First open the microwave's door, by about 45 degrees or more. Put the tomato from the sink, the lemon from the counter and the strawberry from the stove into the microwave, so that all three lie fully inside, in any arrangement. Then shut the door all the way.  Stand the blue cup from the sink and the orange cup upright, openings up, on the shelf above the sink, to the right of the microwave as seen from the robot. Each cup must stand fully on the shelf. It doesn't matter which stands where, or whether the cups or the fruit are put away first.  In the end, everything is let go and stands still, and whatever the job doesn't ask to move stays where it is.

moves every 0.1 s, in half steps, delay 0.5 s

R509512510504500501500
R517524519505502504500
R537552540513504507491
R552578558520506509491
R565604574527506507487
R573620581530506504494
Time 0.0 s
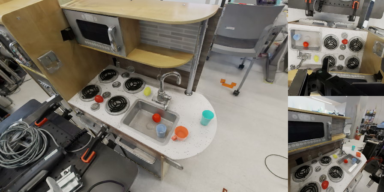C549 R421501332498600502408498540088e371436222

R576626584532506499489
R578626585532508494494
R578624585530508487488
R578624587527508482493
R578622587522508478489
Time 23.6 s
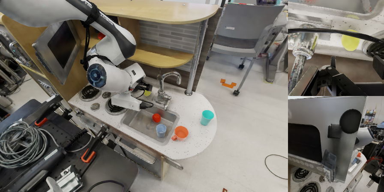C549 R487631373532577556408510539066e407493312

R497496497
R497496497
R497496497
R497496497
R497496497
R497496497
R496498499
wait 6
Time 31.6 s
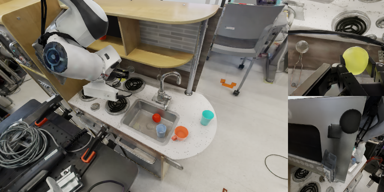C549 R463605371523574563405504531039e395466301

R488442644559476508490
R503490649545482505490
R520530653530488504490
R526562643516494503490
R528576633506498502490
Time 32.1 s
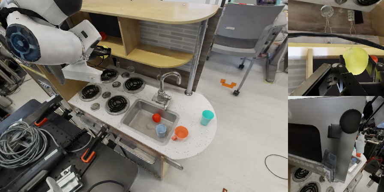C549 R448578383511555583402492519039e391451287

R527572605
R527560581
R529542557
R528528540
R528520529
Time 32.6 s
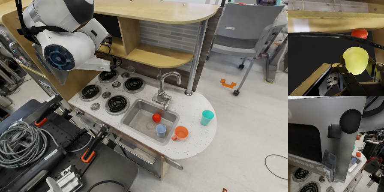C549 R444574405500532595401487505039e392458295

R526514524
R524514523
R520514522
R512510519499502502520
R505504515499500502520
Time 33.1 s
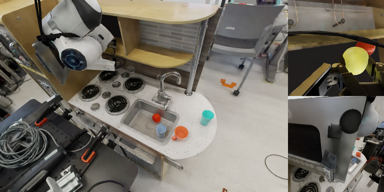C549 R444581414499531595401487504039e393468304

R501500509500500500520
R499496504500500500513
R498496499
R499496497e508492494
R498498495e508492494
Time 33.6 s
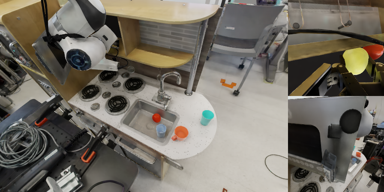C549 R447583416500531595401485505043e394470305

R498496495
R499494496
R497492497
R497492497
R495494496
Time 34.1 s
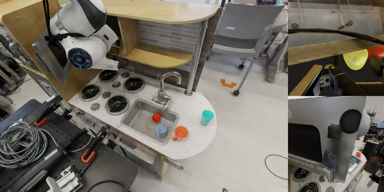C549 R447584418500532595401485505059e394471306

R498496495
R498498495
R498500495
R496500494
R496502494
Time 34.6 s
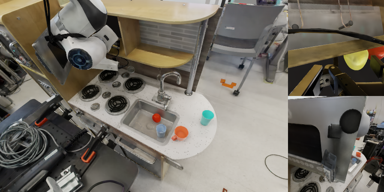C549 R447583418501531595401484506059e395471305

R498500495
hold
hold
hold
hold
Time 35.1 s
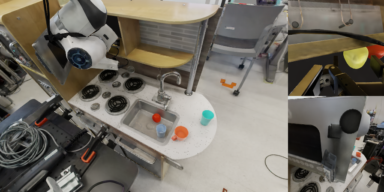C549 R447583418501531595401485506059e395471305

hold
hold
R500492487
R499482472
R501470437496500501500
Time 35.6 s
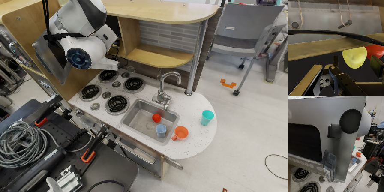C549 R447583417500532595401485505059e395470304

R503460406492500499500
R507468371482500498500
R508478346476500496500
R507502335468500495507
R506518332463500496507
R512538339460498494507
R520550348457498496500
R542564368457502496500
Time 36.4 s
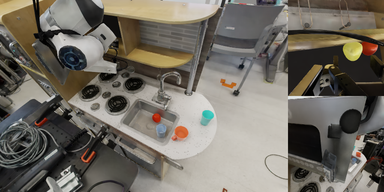C549 R448581404500538592401487505059e395462298

R564574385456506497500
R594582419461510497500
R619592446465512498500
R642602476469516498500
R656612497471520498500
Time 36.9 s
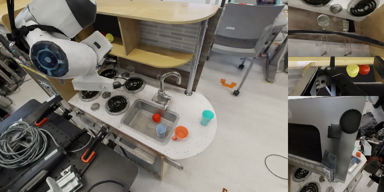C549 R451588372500561579400493506069e396453289

R658624503472524496500
R653634499471526498500
R638644481469532498500
R625650465468536499500
R604650458472536501500
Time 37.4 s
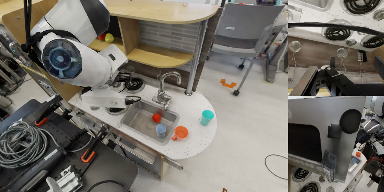C549 R465601355503577563401496510069e400458292

R589648457474536501500
R571636472480530502500
R562622486485524501500
R547596504492518499500
R539574516494512498500
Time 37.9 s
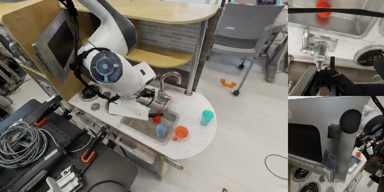C549 R487622348512587547404499526069e408477305

R531548519499508497500
R525530519499508497500
R521520518501506498500
R518516515501506498500
R514514514501506498500
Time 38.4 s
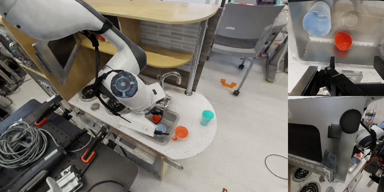C549 R496642340516592535408501539069e413495310

R513516511501506498500
R511516510
R508514507
R505508504
R503502503
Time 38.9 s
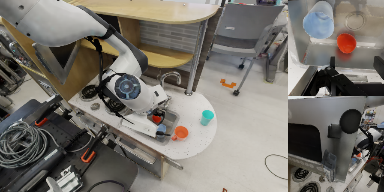C549 R498645342517592535408501540069e414500311

hold
R499494502
R500494500
R498496499
R498496499
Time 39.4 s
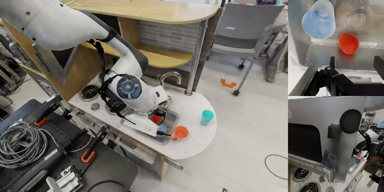C549 R499648343518592534409502542069e415503311

R498496499
R498496499
R498496499
R498496499
R498496499
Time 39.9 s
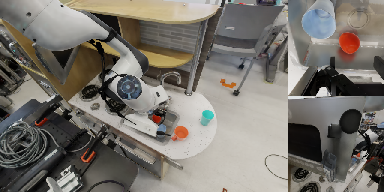C549 R499648343518592534410502543069e415503311

R498496499
R498496499
R498496499
R498496499
R498496499
R499512502500500500506
R501528504498500499506
R505558510
R509586518
R514600520
R517606519
R520592516
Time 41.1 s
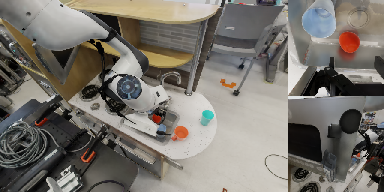C549 R499647343519592535409502542073e415504311

R518574515
R517552512
R513536511
R509528510
R508524507
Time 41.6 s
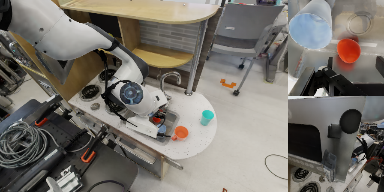C549 R499657345518592535409502540075e416512312

R505522504
R502516501
R500510500499500502460
R500502500499500502460
R500498500499498502460
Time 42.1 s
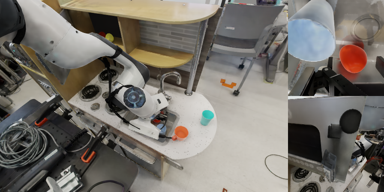C549 R501663347519592534409503541075e417519311

R500496500500498500460
R498496499499498502460
R496498499499498502460
R496498499499498502460
R496498499499498502460
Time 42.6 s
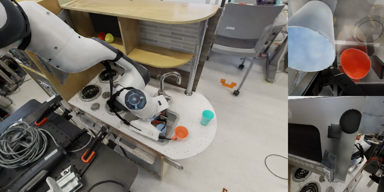C549 R502666347519592534410503543057e417522311

R496498499499498502460
R496498499
R496498499
R496498499
R496498499
